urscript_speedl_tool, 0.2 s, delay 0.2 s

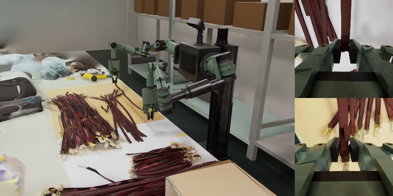R -298 739 2467, 0 100 -2, -98 -1 -22, 18. L 18 739 1661, 0 100 0, 96 0 27, 14. Camera 864, 0 34 94, 100 0 0

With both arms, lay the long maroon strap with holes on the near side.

speedl(in_tool([-0.026, -0.044, 0.024, 0.00, 0.00, 0.01]), a=5) # right
rq_move(255) # right
speedl(in_tool([0.022, 0.012, 0.029, 0.00, 0.00, 0.02]), a=5) # left
rq_move(255) # left
